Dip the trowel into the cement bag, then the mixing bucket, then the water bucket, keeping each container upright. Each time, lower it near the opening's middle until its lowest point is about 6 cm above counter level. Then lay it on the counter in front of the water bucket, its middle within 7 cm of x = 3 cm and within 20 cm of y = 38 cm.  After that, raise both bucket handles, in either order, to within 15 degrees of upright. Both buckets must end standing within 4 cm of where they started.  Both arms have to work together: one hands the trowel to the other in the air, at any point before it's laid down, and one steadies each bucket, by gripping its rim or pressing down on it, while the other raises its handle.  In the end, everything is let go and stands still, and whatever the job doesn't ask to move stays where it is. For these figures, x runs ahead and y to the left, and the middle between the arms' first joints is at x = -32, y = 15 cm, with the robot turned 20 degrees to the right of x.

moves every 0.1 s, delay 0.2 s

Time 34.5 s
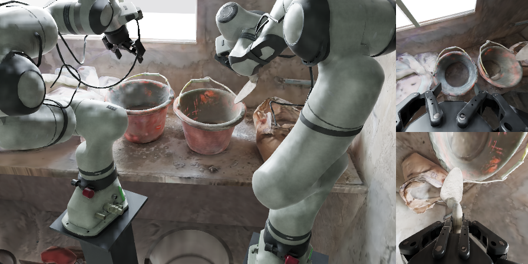C534 R551626545534572560429477567023e566545399 L439618537518588544592501460088e400572392

R466502508499496503490 L511496501499499501476
R466503507499495502490 L521493503498498502478
R466504507499496502490 L526491503497497502489
R472509507499497502490 L532488504497496503500
R477513507500497502490 L533487503497496503500
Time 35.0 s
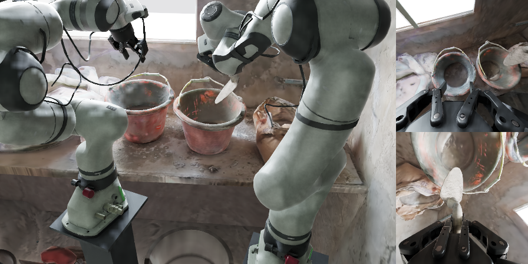C534 R532628547526574562425475561023e561545404 L446616538514589542593503463063e402568396

R485522505 L533488504497496504500
R491527503 L533488504497497504500
R496532501 L534488504497496503500
R498533502 L533487504497496503500
R500535502 L532488504498496503500
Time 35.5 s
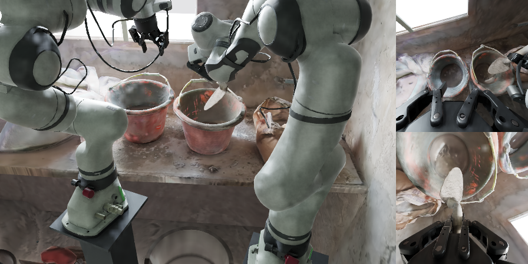C534 R525639549523575562424474560023e556546411 L463610539506592539595507469064e409559405

R500535502 L532488504498496504500
R500535502 L531489504497496504500
R500534501 L532488505497496504500
R500531501 L532488506497496503500
R500528502 L532488505497496504500
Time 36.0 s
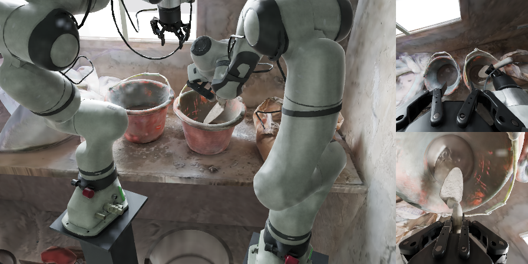C534 R525657549523575562424474560023e551549418 L480604541499594534596511474064e417551417

R500517502 L532488504497496504500
R500508503 L533488505498496504500
R500499502 L533489505498496504500
R500498501 L533489504497496504500
R499485500500498498490 L534489505497496504500
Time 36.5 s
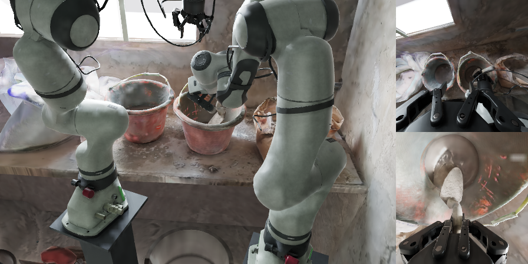C534 R525665549523575563424473559023e548551422 L497599543491595530597516480064e426547434

R498472500501496497490 L533489506497496504500
R497462499502496496490 L528490504498496503500
R497465498502497496490 L523491503498497502500
R496468498501497496490 L520492503499497502500
R496478499500498498490 L514495502
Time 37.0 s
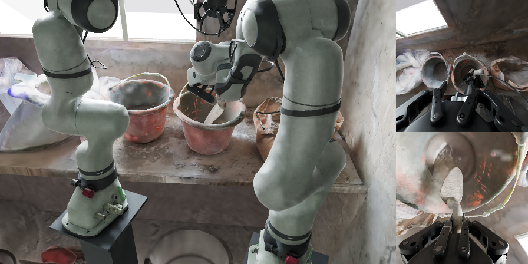C534 R524652549523571566419476554023e552548417 L512595545484596524597520485064e433545453

R498477500501498498490 L514497502499499502500
R497473500501497496490 L513496502499498502500
R496462500502496495490 L518495502498498502500
R497473499501498497490 L513498503
R498479499500498498490 L508501503499499501500
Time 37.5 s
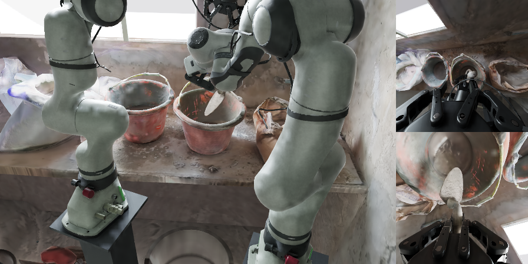C534 R522636549523568570415479548023e556546410 L520593546480596522597523488064e437547465

R497480500500497497490 L506502502
R496473500501497497490 L508504501500499501500
R498480499 L506504503
R498488500500499499490 L502507503500499501500
R498490501501499498490 L500509502
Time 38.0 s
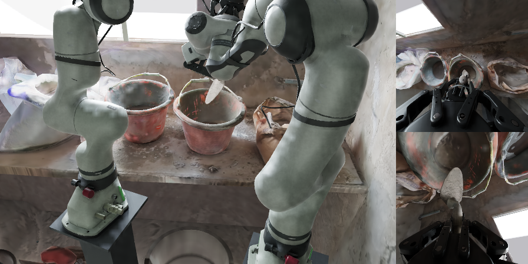C534 R520625549523566572412482544023e559545405 L524595548479596520597524489064e440550472

R499490500 L500511502
R499493499 L500509504
R499495500 L499505503
R499498500 L499505501
R500499500499499499490 L499506501
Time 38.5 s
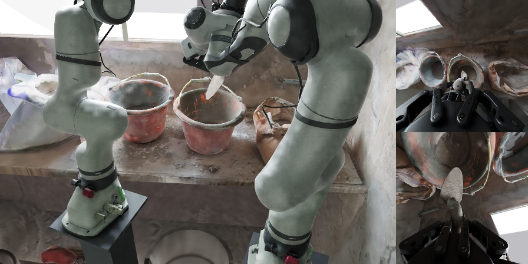C534 R520621549523565573412482543023e560545404 L524599549478595520596525490064e441550472

L498508502
L498506502
L500503500
hold
hold
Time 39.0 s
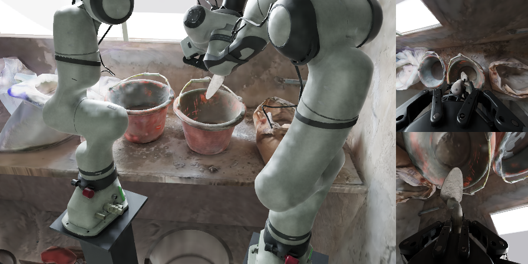C534 R520620549523565573411483543023e560545404 L523601549478595520596524490064e440550472

hold
hold
L499500502500500500460
L497500504500500500460
L498500504500500500460
